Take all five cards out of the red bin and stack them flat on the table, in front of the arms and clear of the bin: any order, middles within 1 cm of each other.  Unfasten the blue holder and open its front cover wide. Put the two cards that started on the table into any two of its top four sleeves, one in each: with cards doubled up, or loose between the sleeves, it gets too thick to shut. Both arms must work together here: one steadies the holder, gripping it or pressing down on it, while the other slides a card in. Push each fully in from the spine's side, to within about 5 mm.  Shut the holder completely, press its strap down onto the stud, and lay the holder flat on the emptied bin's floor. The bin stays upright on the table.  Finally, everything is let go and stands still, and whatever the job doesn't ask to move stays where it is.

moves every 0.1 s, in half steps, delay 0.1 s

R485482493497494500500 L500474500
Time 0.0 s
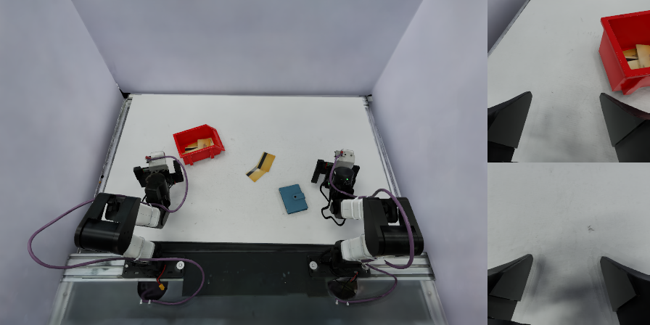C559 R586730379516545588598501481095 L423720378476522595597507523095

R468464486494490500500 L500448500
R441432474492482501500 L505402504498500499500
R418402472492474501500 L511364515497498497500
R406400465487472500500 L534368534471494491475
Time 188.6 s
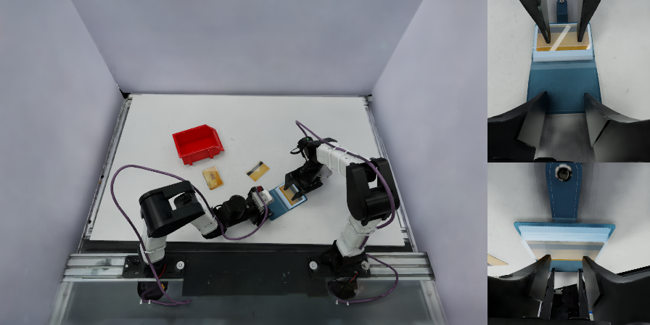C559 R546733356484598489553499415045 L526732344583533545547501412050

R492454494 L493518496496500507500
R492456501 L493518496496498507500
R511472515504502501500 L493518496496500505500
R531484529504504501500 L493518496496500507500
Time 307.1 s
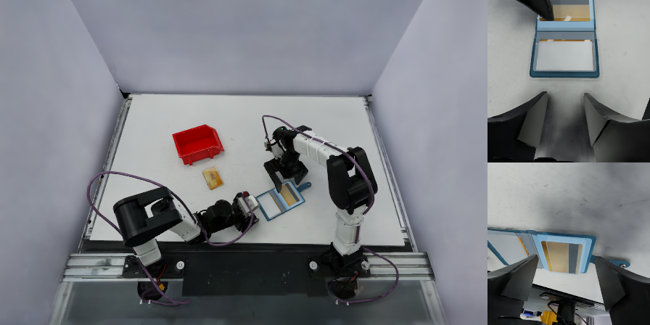C559 R542732363492600494588510547080 L513733338581539544547501412050

L507488504502500494500
L507488504502500494500
L507488504502500494500
L507488504502500494500
L506488502502500494500
L506488502502500494500
L506490502
L504494501
hold
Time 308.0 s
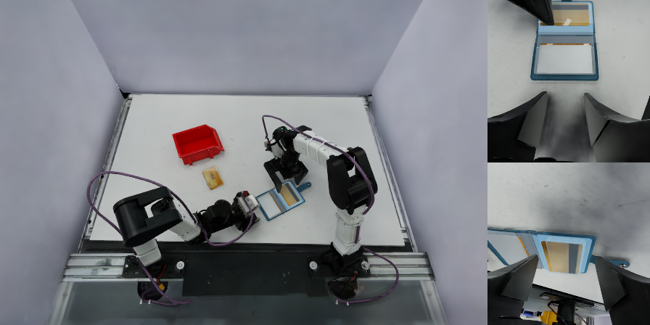C559 R542732363492600494588509547080 L513731338581537544547501412050

hold
hold
L498504499
L498504499
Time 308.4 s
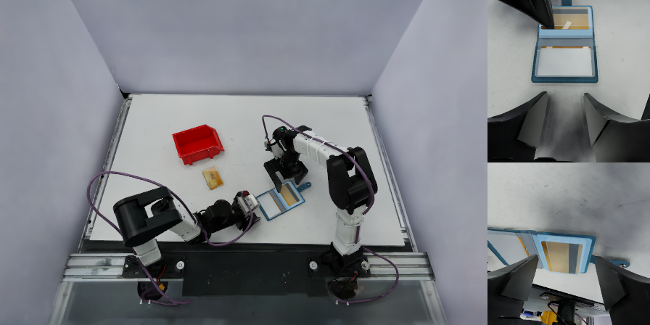C559 R542732363492600494588509547080 L514731338582536544547501412050

R504506501 L498506499
R506510502 L498506499
R507516501 L498508499
R507520498 L500504500
R505524497 L500504500
R508530494
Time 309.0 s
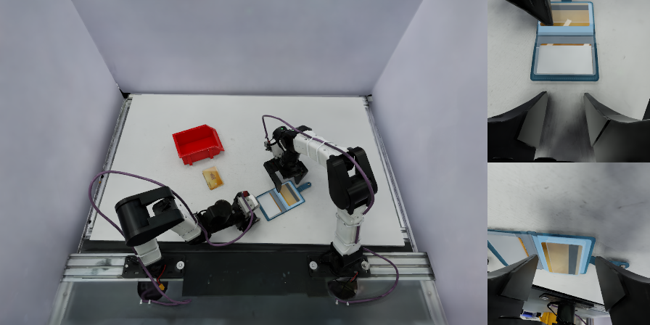C559 R542732363492600495588509547080 L513732338582537544547501412050

R508528491
R510528488
R510526485494498498500
R510526485493498496500
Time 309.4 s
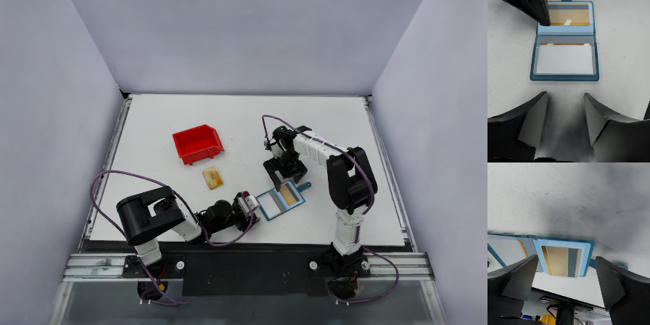C559 R542733364491600497587509548080 L514732338582537544547501412050

R511524483493498496500
R510522485493500496500
R510522485494500498493
R506516490497500497493
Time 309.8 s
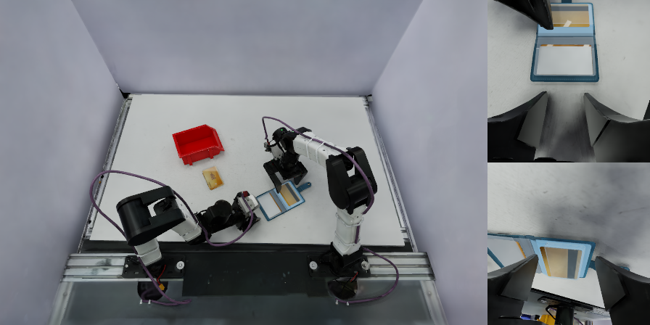C559 R542735363492600495587509548080 L514732339582537544547501412050

R503506497498500499490
R503502500500500500495
R502502501500500500493
R500502500500500500495
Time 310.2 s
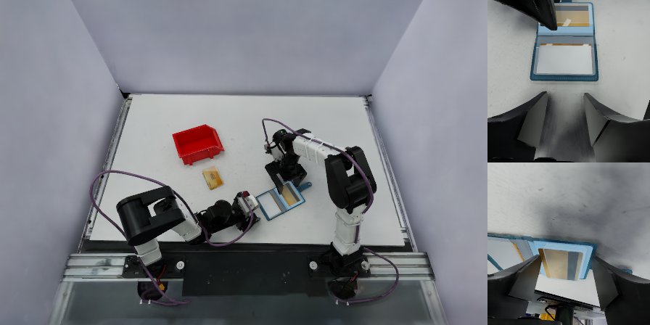C559 R543736362493600494587509548070 L514732339582537544547501412050

R500502500500500500495
hold
hold
hold
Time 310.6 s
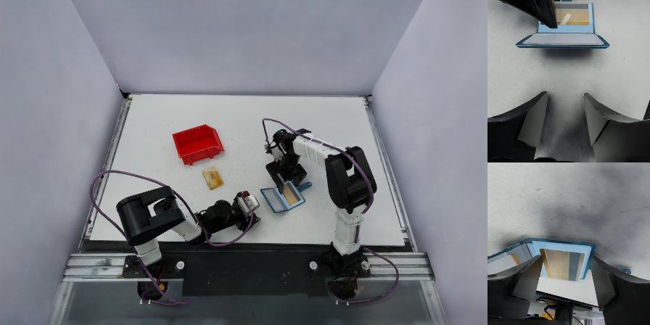C559 R543736363494600495587508548067 L514732339582537544547501412050

hold
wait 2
L513498506
L528492516
L543484524
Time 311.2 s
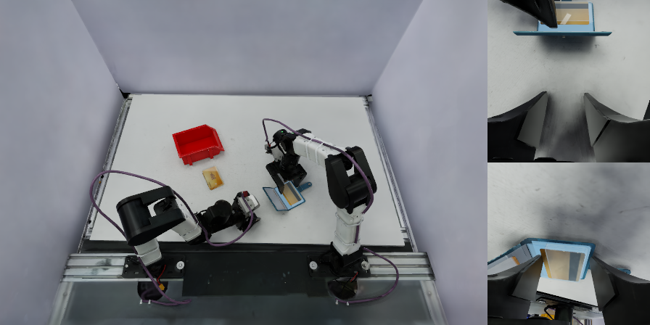C559 R543736363494600495587508548066 L514732339582536544547501412050

L550478527
L542482522
L530490517496500507500
R498500499499500502514 L519498511496500507500
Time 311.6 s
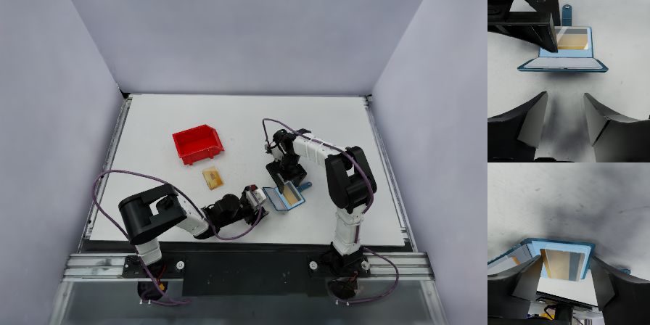C559 R543736363494600495587508548066 L522727343583533545547501412050

R498500499499500502514 L513500509496500507500
R500502500500500500511 L509500505496500507500
R506504502 L505502504498500506500
R507486504 L503500503
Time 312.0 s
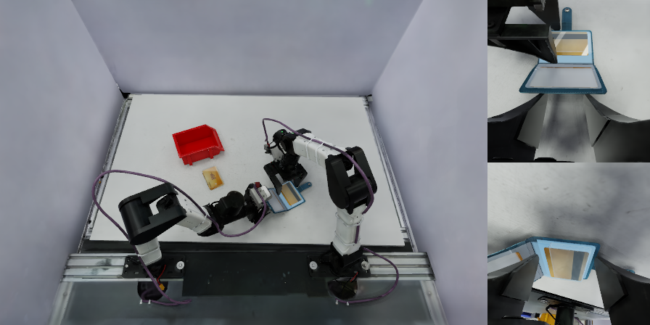C559 R542735362491599493587511548079 L524726344582535545547501412050

R507468504 L503498503
R507450504 L505496504
R505434507 L505496504
R504436511 L505494504
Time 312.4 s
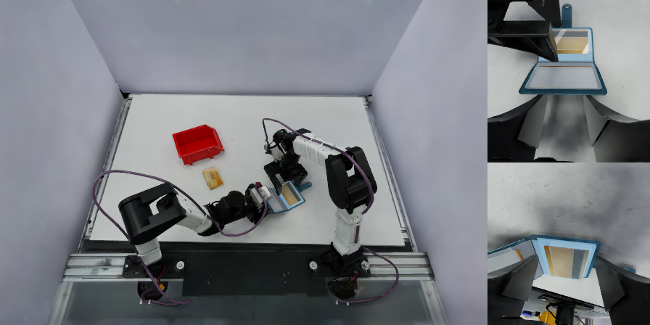C559 R542735361492599492587511548079 L524727344582537544547501412050

R504446511505500497500 L503494503
R517452504507530495460 L502496501
R530450505508560494460 L502496501
R539446507509588492472 L502494501
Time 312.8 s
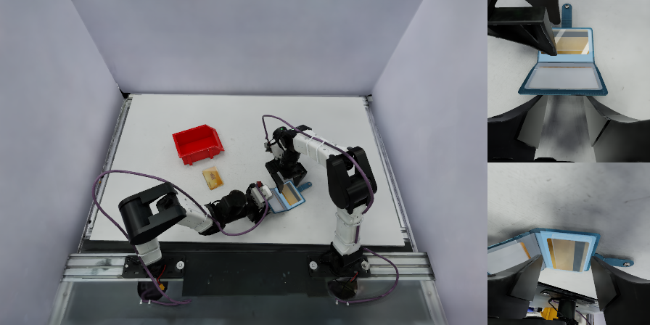C559 R542732362492599491589511544055 L524727344581538544547501412050

R549444505508602491500 L502494501
R549448505509608489500 L502494501
R547456503506610490500 L500496500
R546464505505612488500 L500496500
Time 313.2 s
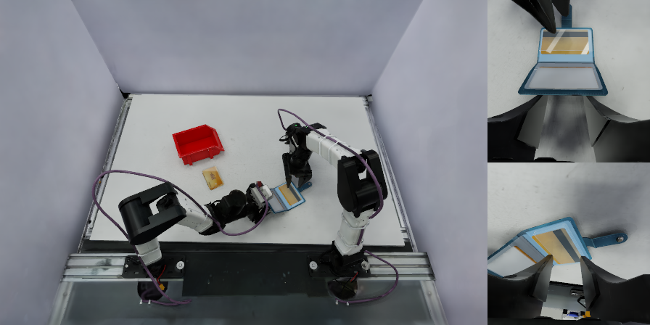C559 R549728363492600495600508501040 L524727344581538544547501412050

R545468509505612488500 L500496500
R542476512503612487500 L500496500
R542484512503612487500 L500496500
R535492511503614487500 L500496500
